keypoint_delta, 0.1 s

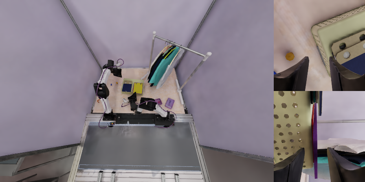R -50 874 429, -10 -2 99, 0 -100 -2, 41. L -236 796 645, 41 80 43, 87 -20 -46, 36. Camera 962, -3 88 47, 100 3 0

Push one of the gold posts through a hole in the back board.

R502500502497484499496517500 L473554514435541483430530444
